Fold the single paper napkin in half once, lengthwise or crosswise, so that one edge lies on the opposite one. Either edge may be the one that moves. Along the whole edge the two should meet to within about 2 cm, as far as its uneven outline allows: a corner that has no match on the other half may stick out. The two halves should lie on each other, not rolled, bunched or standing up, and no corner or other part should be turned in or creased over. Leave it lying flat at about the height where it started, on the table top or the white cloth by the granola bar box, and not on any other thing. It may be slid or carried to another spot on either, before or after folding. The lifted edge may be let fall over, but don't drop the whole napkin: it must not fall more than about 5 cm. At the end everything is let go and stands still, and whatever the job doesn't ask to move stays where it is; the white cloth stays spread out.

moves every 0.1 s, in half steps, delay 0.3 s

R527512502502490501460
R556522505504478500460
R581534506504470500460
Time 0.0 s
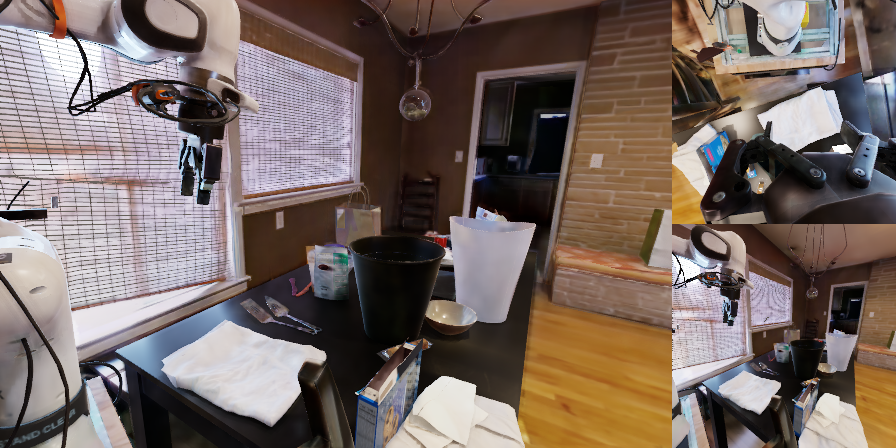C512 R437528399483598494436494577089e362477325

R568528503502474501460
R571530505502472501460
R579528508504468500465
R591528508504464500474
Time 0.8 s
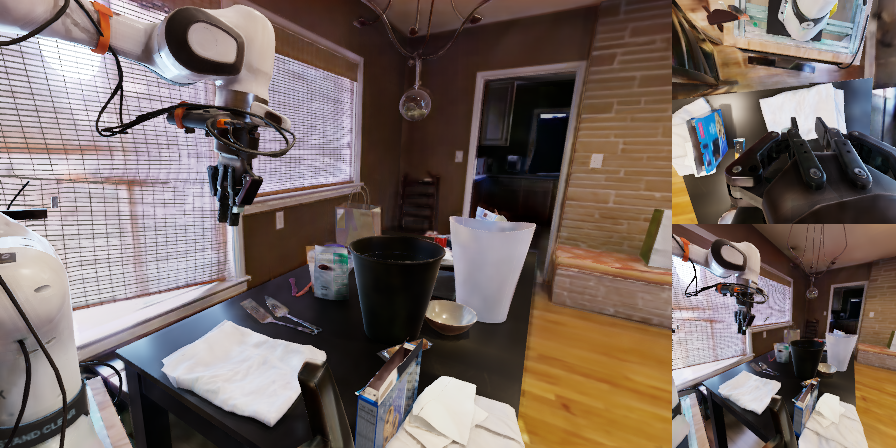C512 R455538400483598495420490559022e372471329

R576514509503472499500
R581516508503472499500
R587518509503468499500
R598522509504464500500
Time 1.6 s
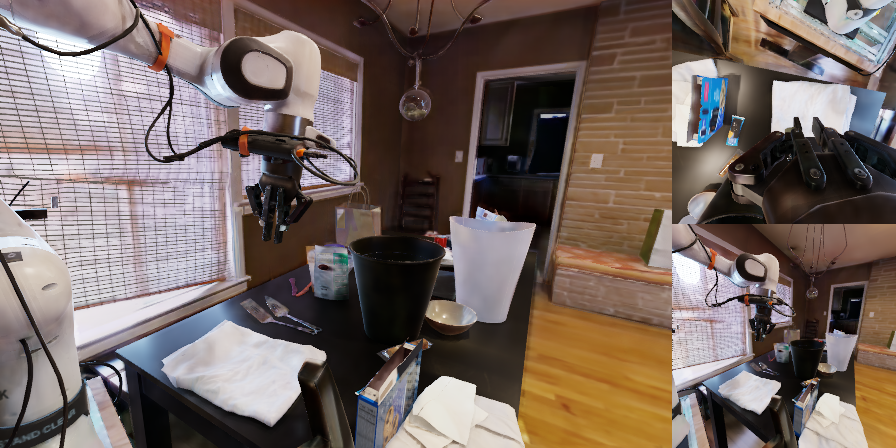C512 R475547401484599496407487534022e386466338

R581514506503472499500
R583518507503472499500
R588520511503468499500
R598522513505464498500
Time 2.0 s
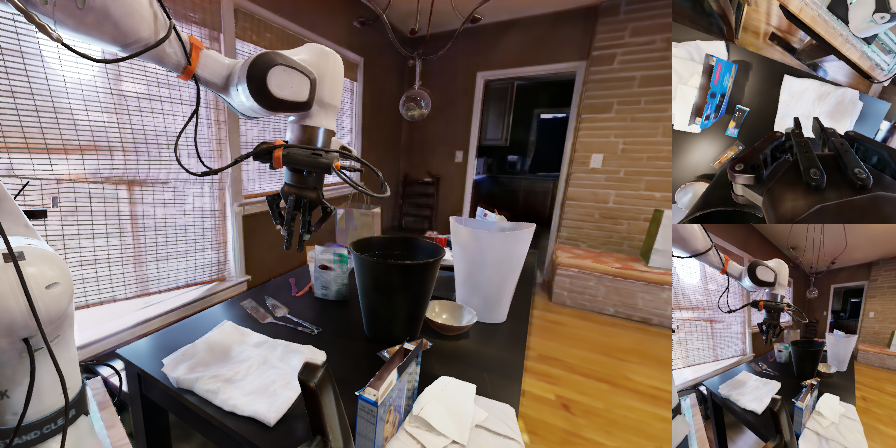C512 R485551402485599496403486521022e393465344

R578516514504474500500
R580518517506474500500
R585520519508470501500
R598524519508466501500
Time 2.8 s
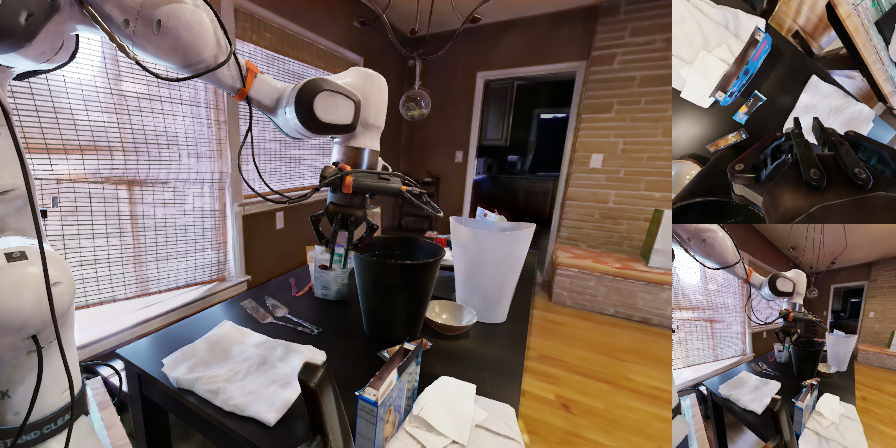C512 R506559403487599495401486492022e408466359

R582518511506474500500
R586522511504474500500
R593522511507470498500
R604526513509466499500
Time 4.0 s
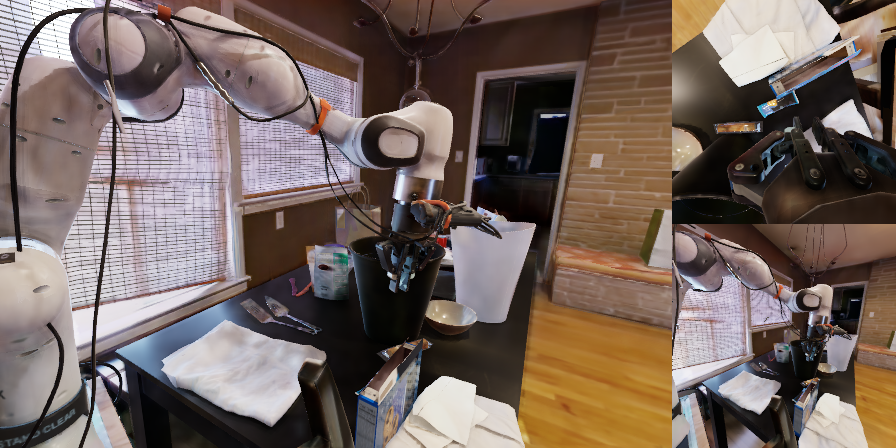C512 R538572406489599497413489452022e432479379

R577516513507474503500
R579522512507474503500
R585524514507470503500
R594526518509464504500
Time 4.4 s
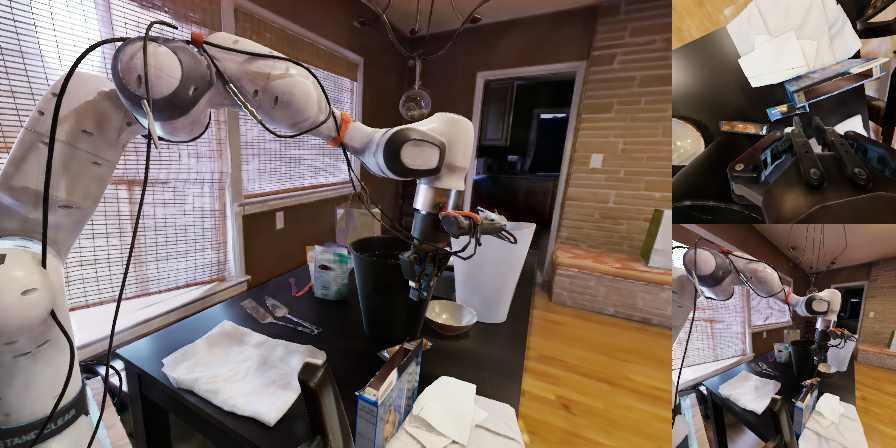C512 R548577407489599497421489440022e441486383

R576520515507472503500
R574532514507472503500
R576542515509468504500
R581550517512464503500
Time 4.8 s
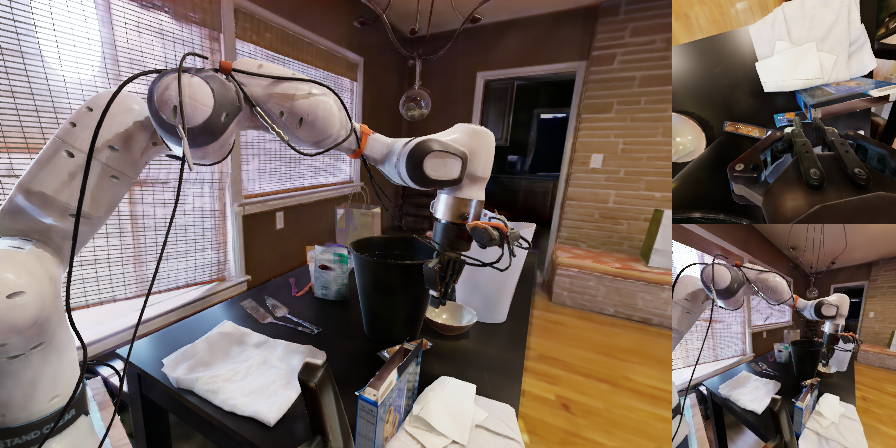C512 R559581407489599497430490429022e450496384

R565536515510474502500
R556550511508484501500
R549558513506490500500
R545570516506492500500
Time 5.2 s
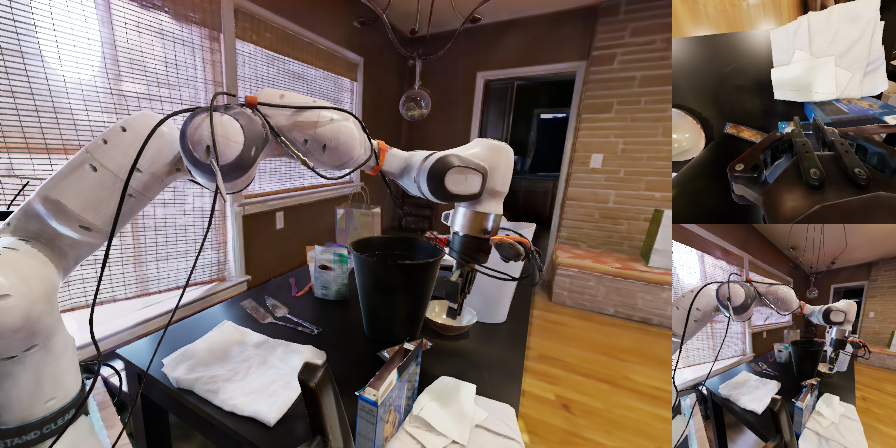C512 R567589408488599498441491420022e459508383

R535552514506494500500
R527558513506496500500
R521564513506496500500
R516568513506498500500
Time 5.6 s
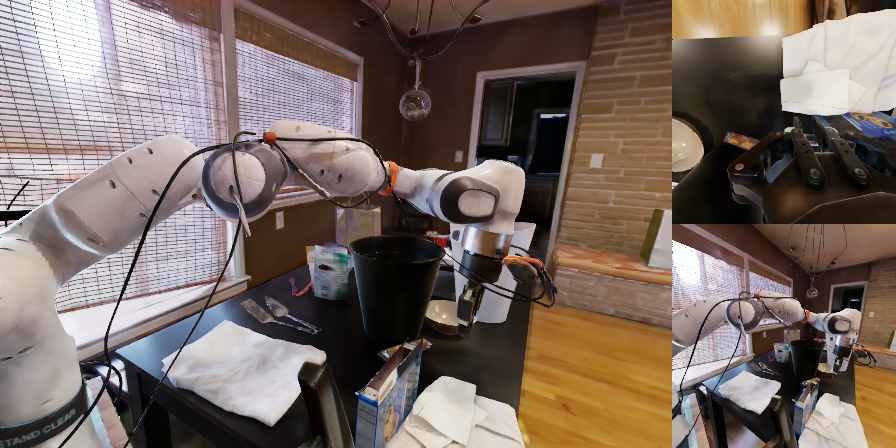C512 R573599409488599498443491418022e465520383

R516554513507498498500
R519548512508498497500
R519540512508498497500
R517534511508498497500
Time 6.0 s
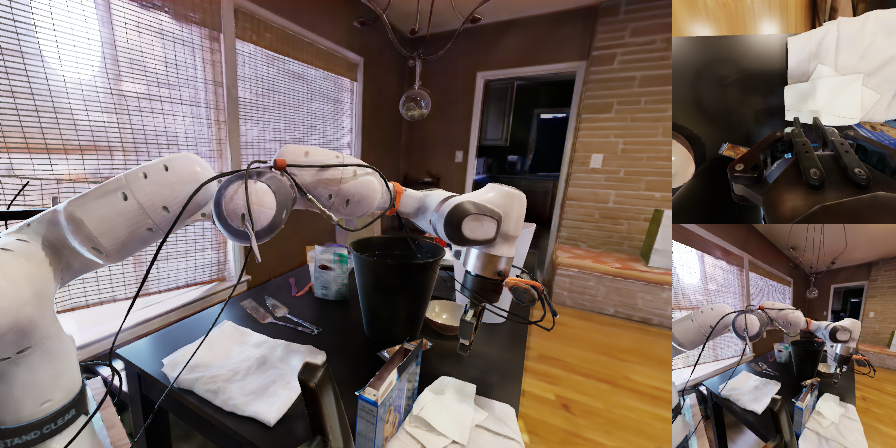C512 R573610409486599497444490418022e467528382

R517528511508498497500
R515524510508500497500
R515518510508500497500
R515514510508500497500
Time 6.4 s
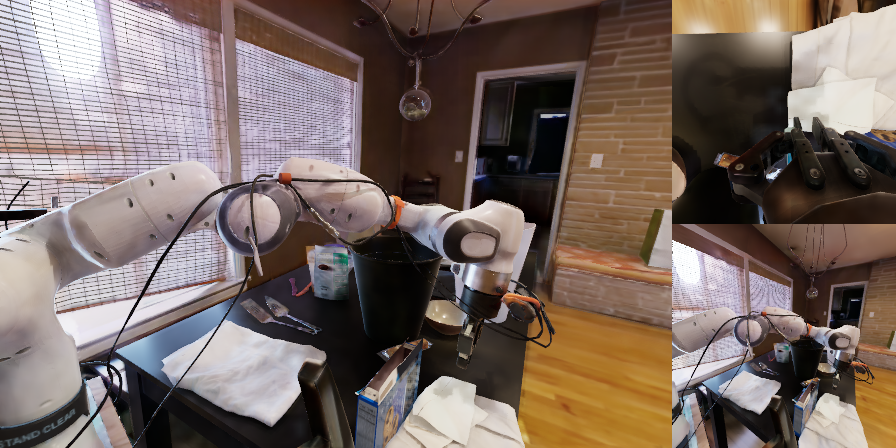C512 R573617409486599497444490418022e468532382

R515512510508500497500
R515512510508500497500
R515514510508500497500
R515508510507500498500
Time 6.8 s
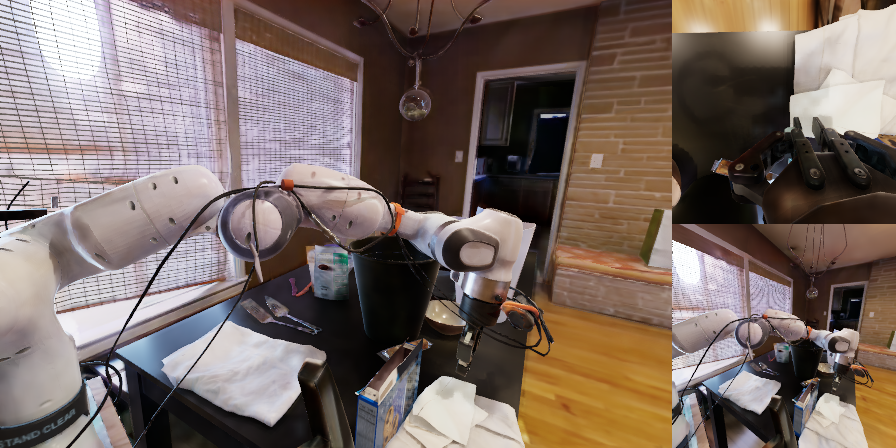C512 R574621409486599497444490418022e468534383

R515502510507500498500
R513498510507500498500e506520490
R510494508507500498500e504514491
R508492507506500500500
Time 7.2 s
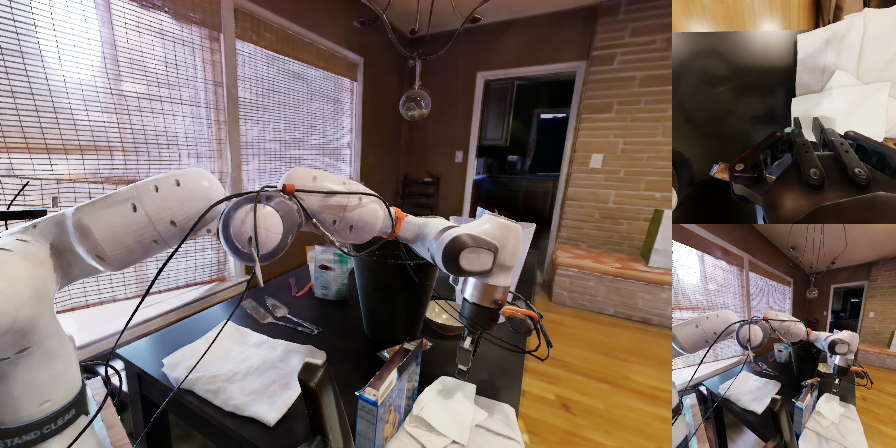C512 R574623409487599497444490418022e469535382

R506492507
R503496503e501506496
Re501500498
hold
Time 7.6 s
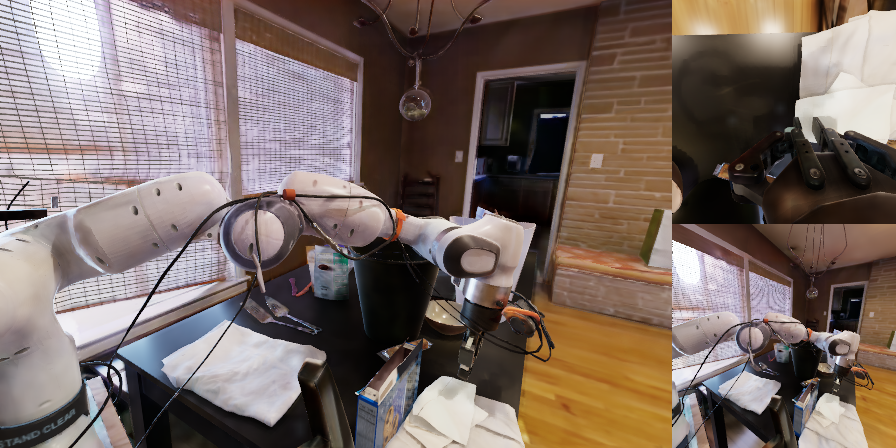C512 R575622410487599499444492418022e469537382

hold
hold
hold
hold
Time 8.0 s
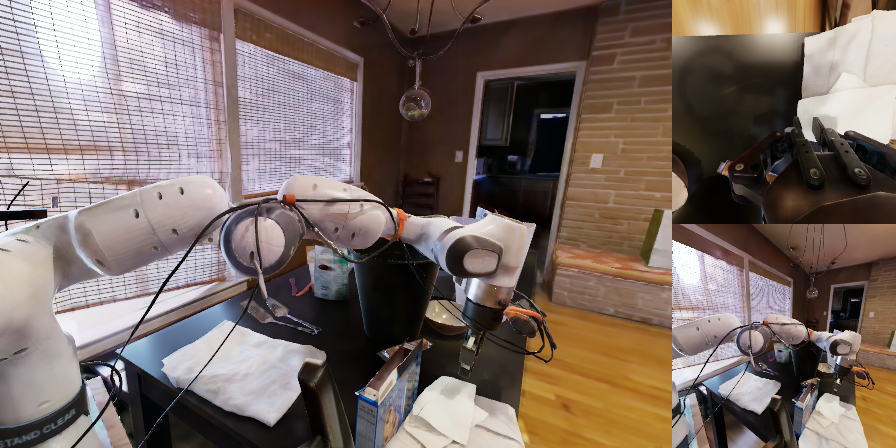C512 R576623411487599501444493418022e470539381

hold
R496504499
R496510500497500501500
R493514502
R493514502
R495516502495500502500e500518504
R495518502493500502500e501526503
R497520503493500502500e501534503
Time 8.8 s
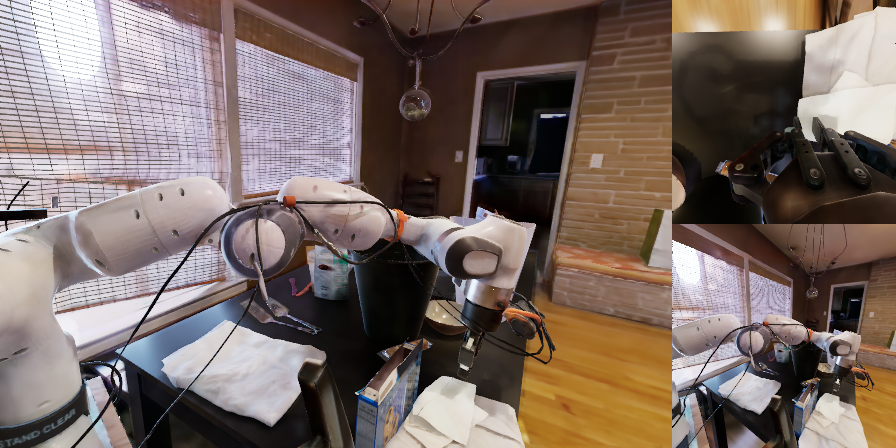C512 R575623411486599501444493417022e470540381

R502516501494502500500e501524503
R502516501494504498500e500528500
R502516501494506498500e500528500
R500518500494508500500
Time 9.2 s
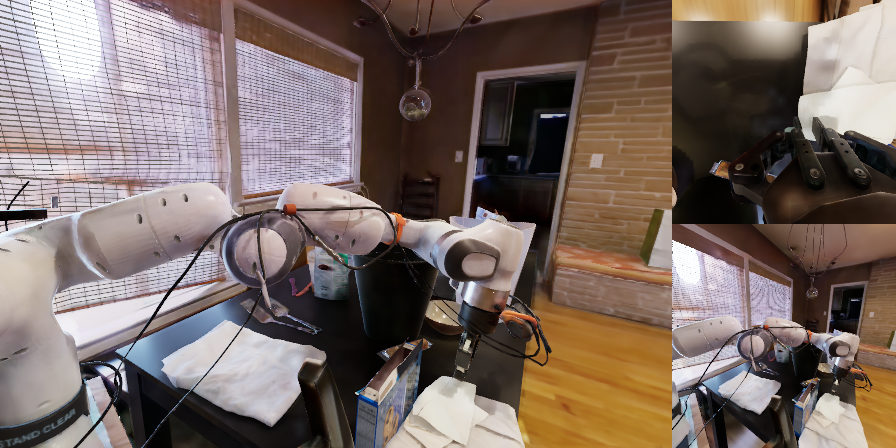C512 R573626412484599499447490416022e470543381

R501512503494506500500e500532500
R502516507494506498500
R503518508496506499500
R501516509496506499500
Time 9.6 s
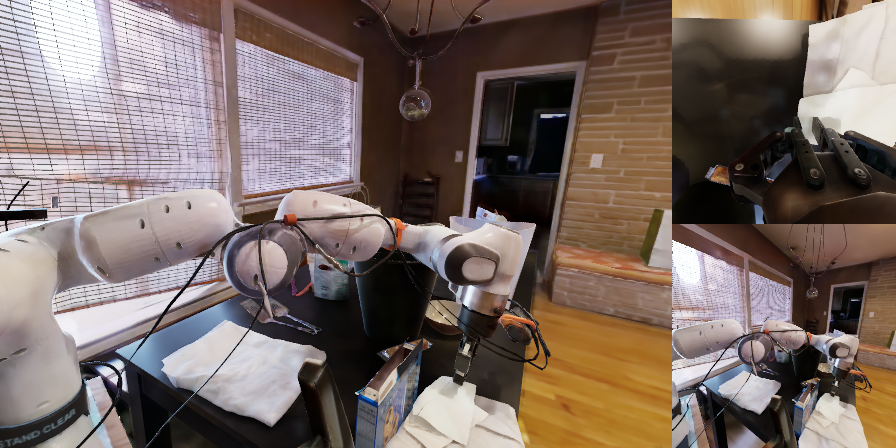C512 R573628411484599497446489416022e470547380

R502518507496506499500
R502518505496506499500
R502514505496506499500
R505516504496506499500
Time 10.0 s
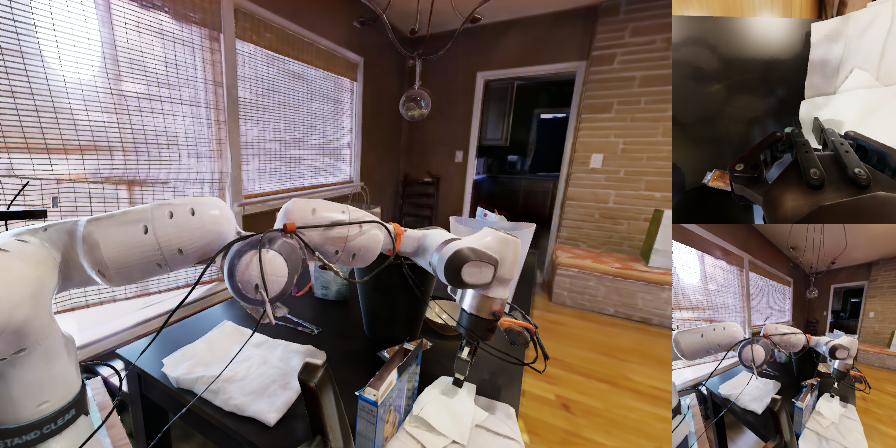C512 R573630411484599497447489416022e470550380

R505518504496508499500
R507516505497508497500
R507518505497506497500
R509520504497506497500
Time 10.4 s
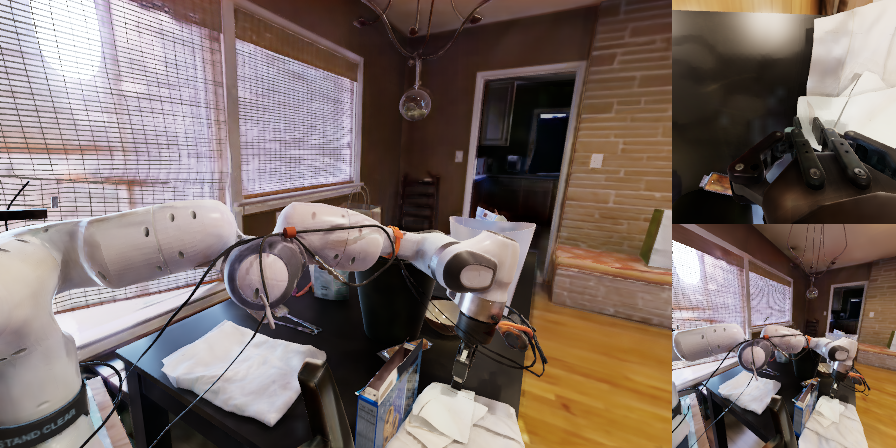C512 R572632411483599497447488416022e470551380

R509520504497506497500
R509526504497506497500
R500500500500500500500
hold
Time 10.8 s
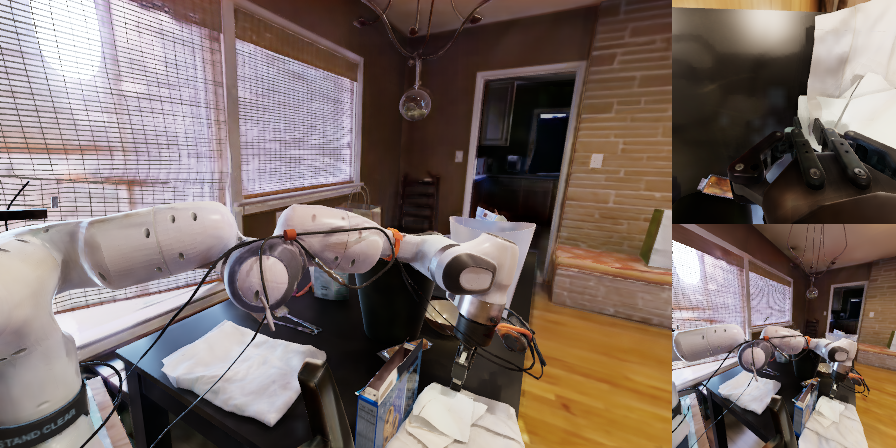C512 R572633412483599497447488416022e470552380

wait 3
R504492501501502498505
R507482505501504498505
R510478508500506496500
R511476511500508496500
R509480510499508497500
R506486507501508498500
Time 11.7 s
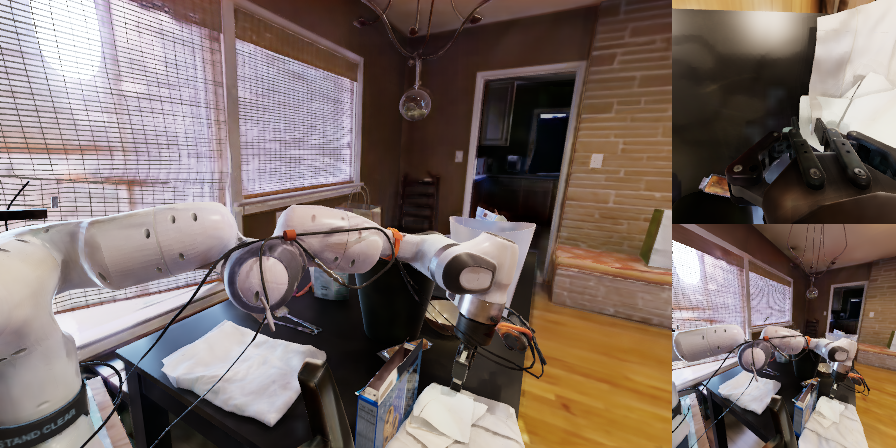C512 R573632412484599497447489416027e470552380

R504490506500506500500
R502492505500506500500
R502492505500506500500
R502492505500506500500
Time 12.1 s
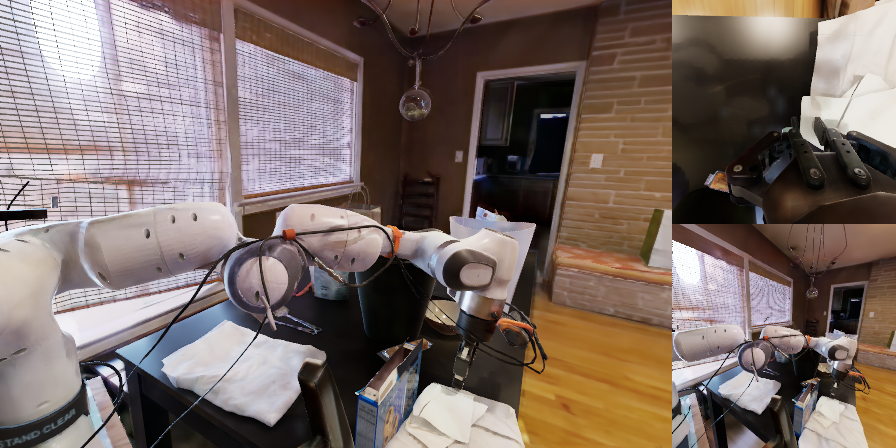C512 R574631412485599497446490416027e470552380

R502492505500506500500
R501494503
hold
hold
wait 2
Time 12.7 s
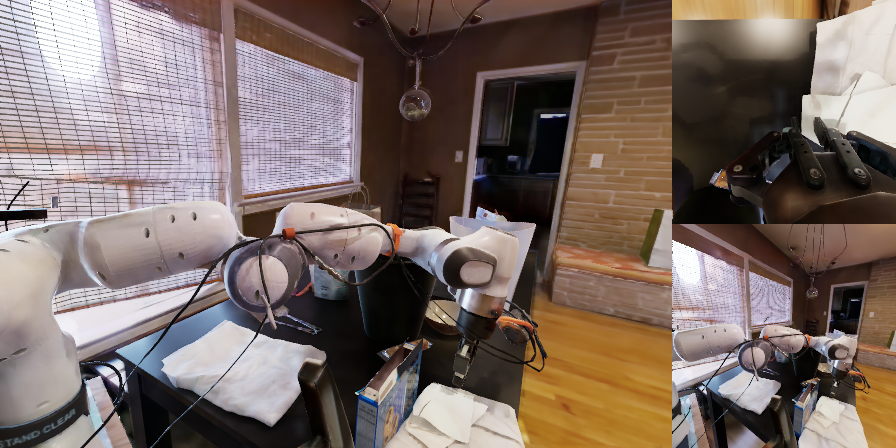C512 R574629413486599498444490418027e470552380

hold
hold
hold
hold
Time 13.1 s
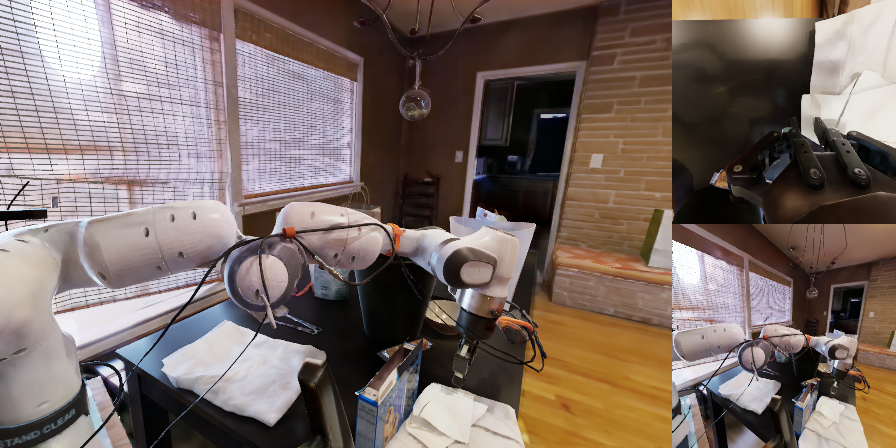C512 R574630413485599498444490418027e470551380

hold
hold
hold
hold
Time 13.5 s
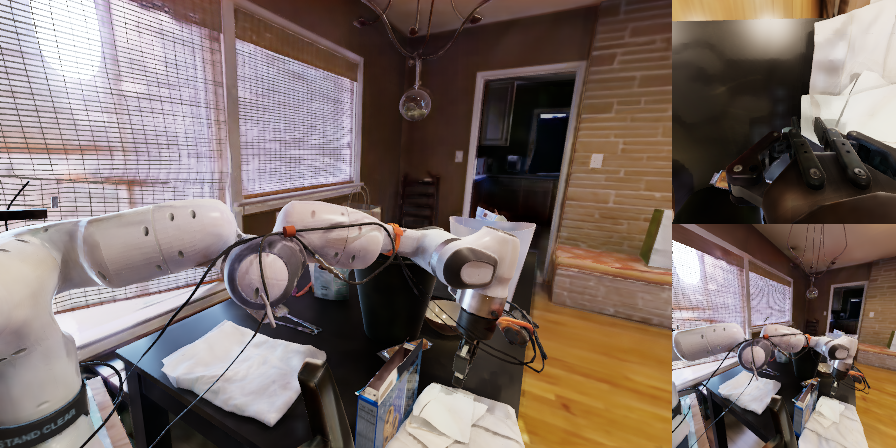C512 R574630413485599498443490418027e470551380

hold
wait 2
R500494496500498500530
R498490493501498498530
R498484493501498498528
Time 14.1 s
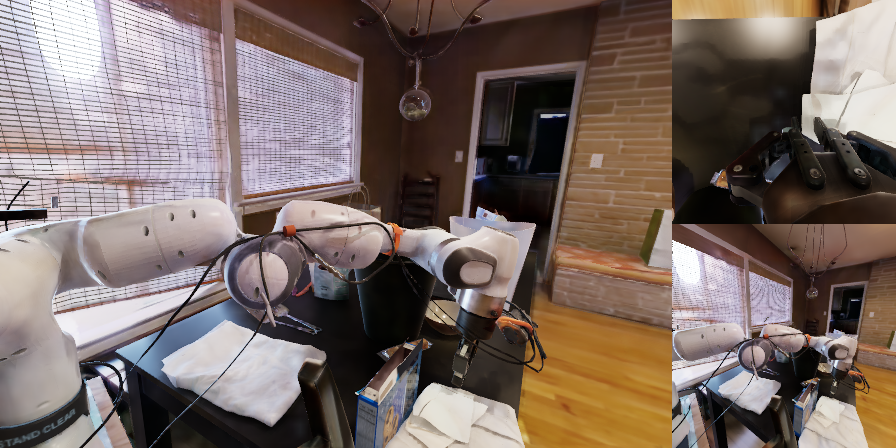C512 R574630413485599498444490418027e470551380

R494486487501496498518e489394522
R489488485503496499510e487378523
R480490481e485382522
R473496481
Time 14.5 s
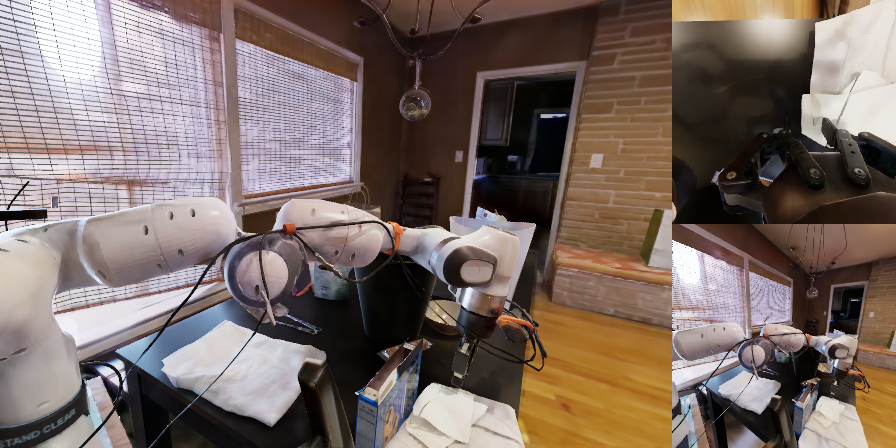C512 R575629413486599499443491418056e470547381

R472502483
R480506486
R487512490
R492514493
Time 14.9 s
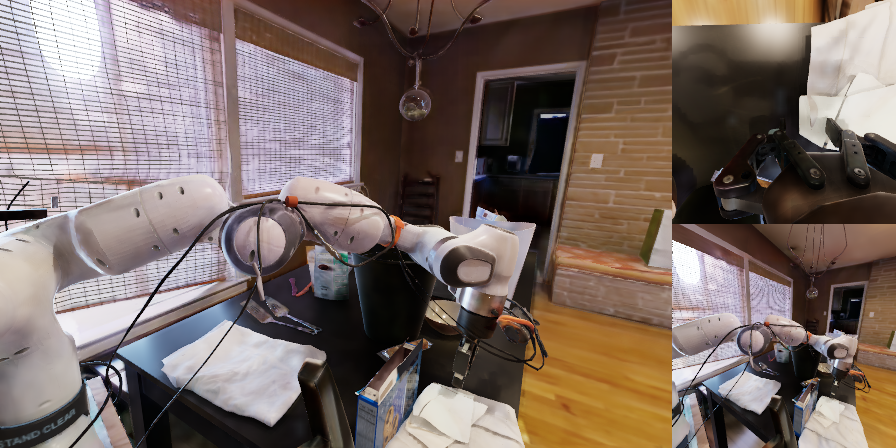C512 R573628412487599499444492418057e469538383

R498516495
R501516496
R503516497
R505520498
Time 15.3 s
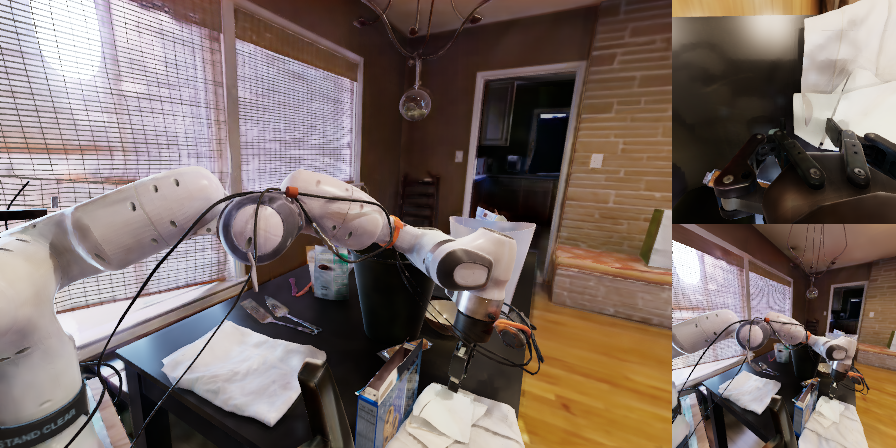C512 R571631411486599499444491418057e468534383

R504512500
R506504500
R506502500
R506502500
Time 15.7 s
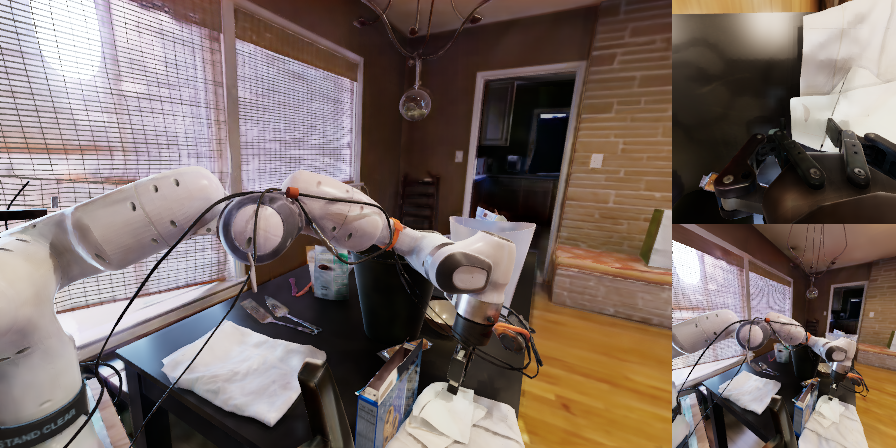C512 R571632410485599498444490418057e468534383

R506502500
R506502500
R506502500
R506502500
R504502500
R504504500
R504504500
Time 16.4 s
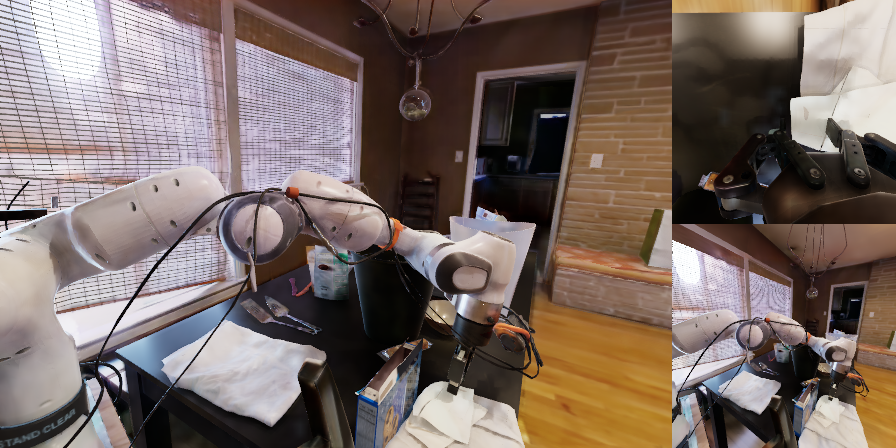C512 R571631410486599499445491417057e468534383

R504504501
R502504501
R502504501
R502504501
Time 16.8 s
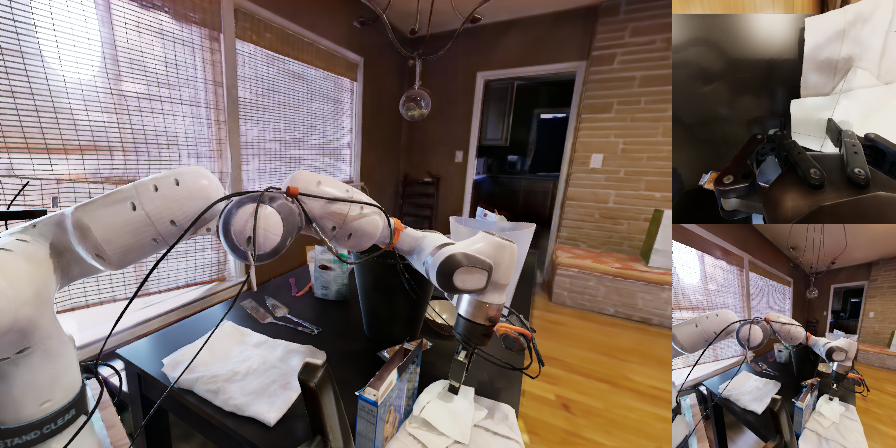C512 R571632410486599499445491417057e468534383

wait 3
R506500500501500498489
R508498501501500498489
R508498501500500500491
R506500500
hold
hold
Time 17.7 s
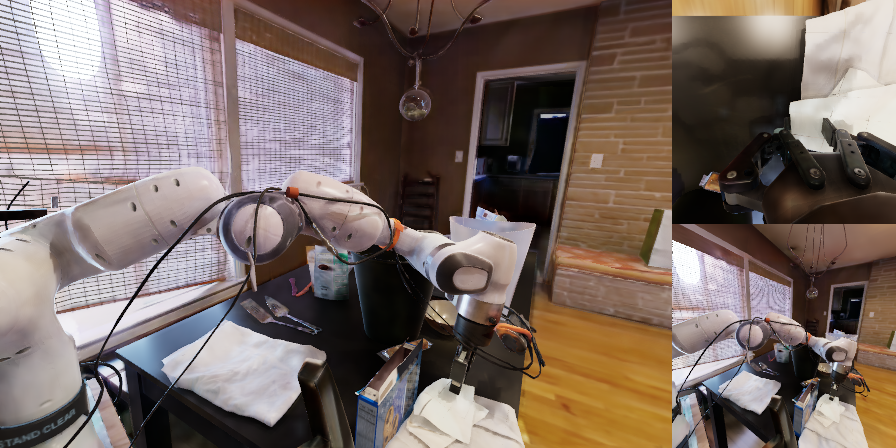C512 R572631410487599499445492417046e468535383

R495498496
R495498496
R495498496
R495498496
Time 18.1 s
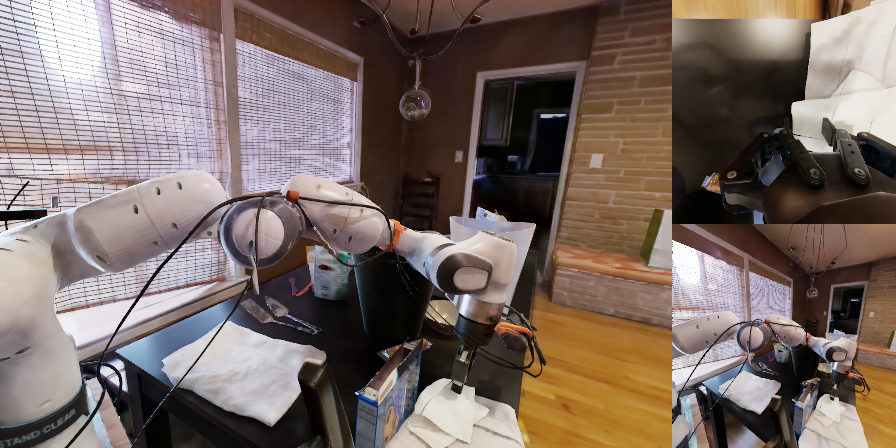C512 R573632411487599499445492417046e469536383

hold
hold
hold
hold
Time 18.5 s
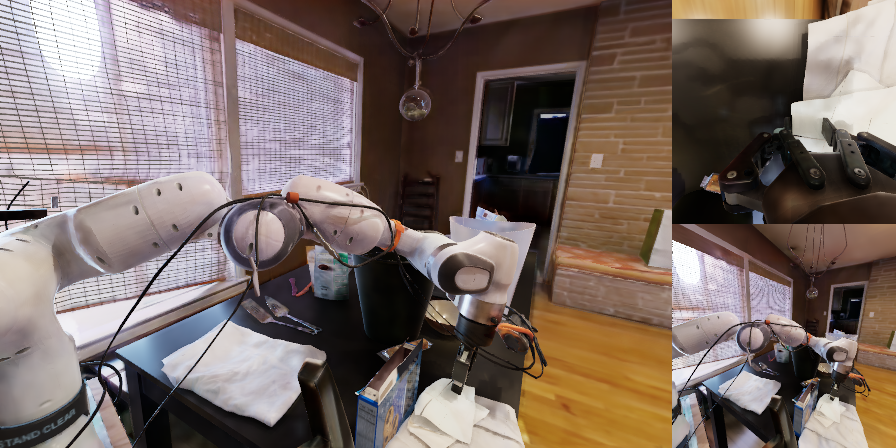C512 R573632410486599499445491417046e469537383

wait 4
R499496502500500500460
R499492502500500500460
R499492502500500500460
R498494499498500499466
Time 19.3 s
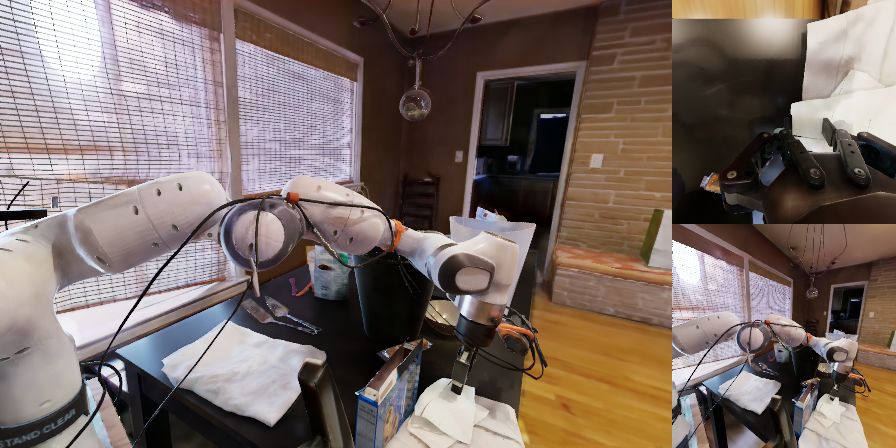C512 R572632410486599499445492417044e469537383

R500494496498500499476
R500494496498500499485
R500494496498500499495
R500494496
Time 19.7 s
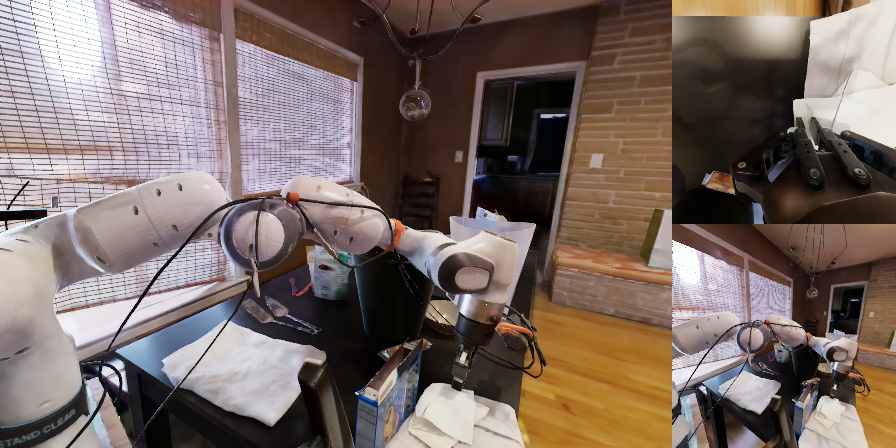C512 R572631411486599500445492417006e469537383

R500494496
R500494496
R500494496
R500494496
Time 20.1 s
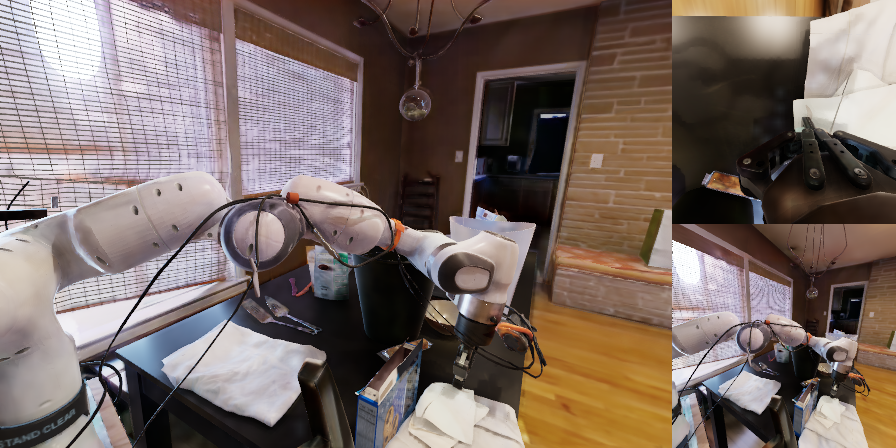C512 R572631411486599500445492417000e469537383

R498496495
R498498495
R498500495
hold
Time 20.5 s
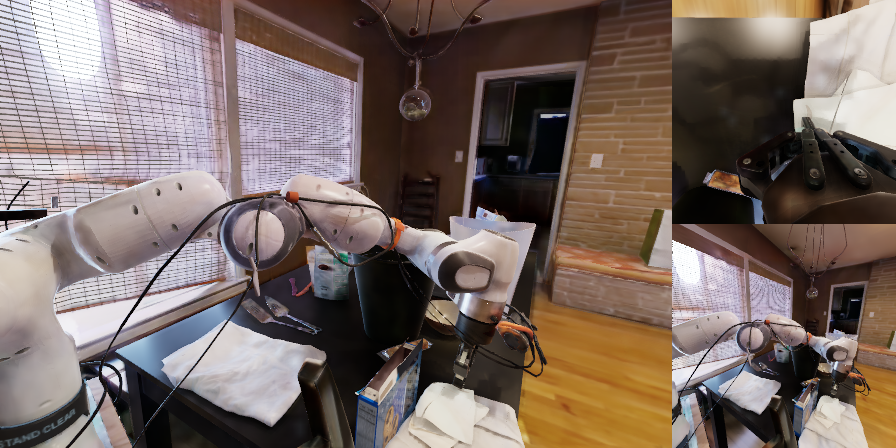C512 R573630411486599500445492417000e469536383

hold
hold
R503502503
R503502503
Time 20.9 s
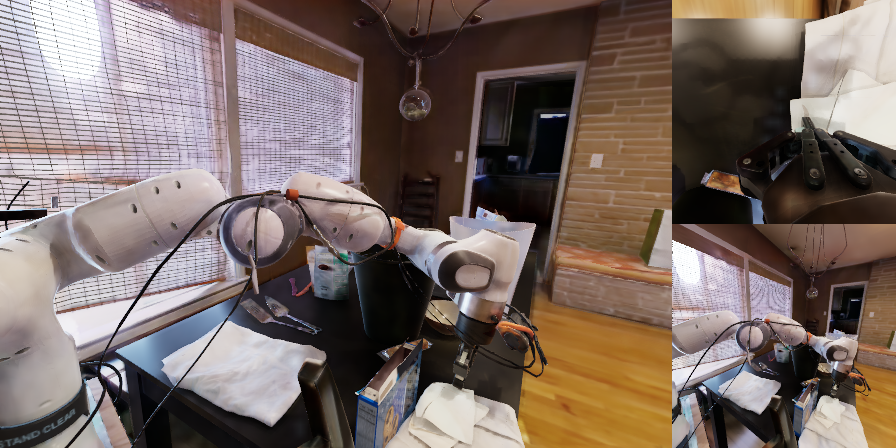C512 R572630410486599499445491417000e469536383

R504502501
hold
hold
hold
